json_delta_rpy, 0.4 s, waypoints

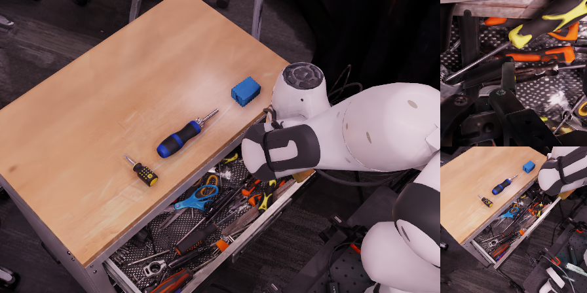R 382 -44 21, 8 0 -100, 3 100 0, 46. Camera 23 464 1088, 38 -36 -85, -68 -73 0

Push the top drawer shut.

{"arm": {"position": {"x": -84.4, "y": 57.0, "z": -29.1}, "rotation": {"roll": 0.2, "pitch": 6.0, "yaw": 3.4}, "grip": 0.56}}
